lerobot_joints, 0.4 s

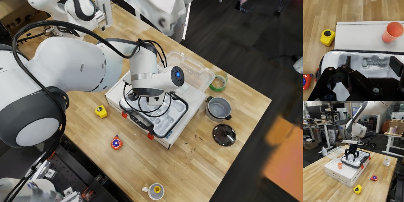R joints -10 36 -1 -105 43 122 48, 597 6 177, -5 58 -81, 100 4 -4, 80. Camera 269 -351 1001, 36 28 -89, 62 -78 1
{"j1.pos": -9.8, "j2.pos": 36.3, "j3.pos": -1.1, "j4.pos": -105.3, "j5.pos": 42.6, "j6.pos": 122.1, "j7.pos": 47.6, "grip.pos": 89}

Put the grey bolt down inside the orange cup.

{"j1.pos": -9.9, "j2.pos": 36.4, "j3.pos": -0.4, "j4.pos": -105.7, "j5.pos": 43.6, "j6.pos": 124.4, "j7.pos": 45.9, "grip.pos": 89}
